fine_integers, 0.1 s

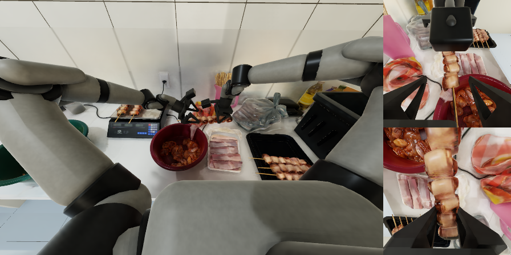R 496 -85 163, -2 9 -100, 100 0 -2, 34. L 500 31 187, 0 -86 -51, -100 1 -1, 88. Base. Camera 64 62 539, 70 -1 -71, 0 -100 1
49587,-8521,16320,-21641,-21658,-817,3415,49953,3106,18725,15790,-15992,9106,8827,0,0,0

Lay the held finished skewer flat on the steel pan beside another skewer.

49621,-8506,16338,-21641,-21658,-817,2693,50157,2895,18839,15842,-15992,9262,8306,0,0,-6
